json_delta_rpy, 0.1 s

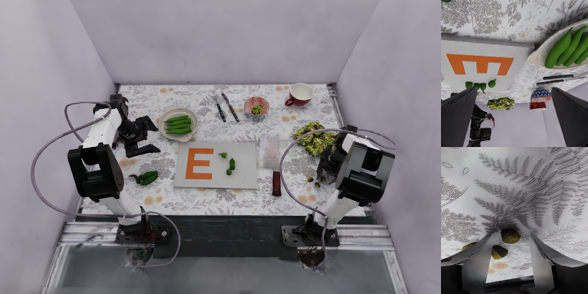R 228 -402 13, 4 -3 -100, -43 -90 1, 44. L 329 284 134, 13 -26 -96, 97 24 7, 92. Camera -198 2 934, 53 2 -85, 2 -100 -2

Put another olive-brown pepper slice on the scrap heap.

{"right": {"position": {"x": -0.1, "y": 0.4, "z": 0.2}}, "left": {"grip": 1.00}}
